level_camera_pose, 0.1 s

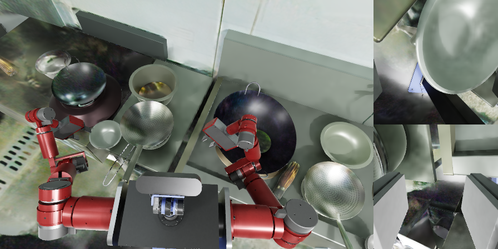R 117 938 437, -46 88 9, 75 45 -49, 39. L -568 1078 546, 40 90 15, 85 -43 32, 78. Camera 1231, 1 87 49, 100 -1 0
R529735359454588509575545451039 L358770387540590515585457532078

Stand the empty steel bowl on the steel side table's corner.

done
